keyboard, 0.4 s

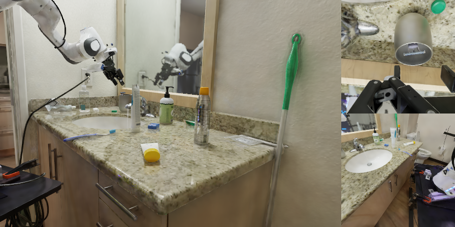R -307 47 1317, 40 82 42, -76 4 64, 59. Camera 224, 1 16 99, 100 -4 0

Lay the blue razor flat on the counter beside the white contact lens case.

-
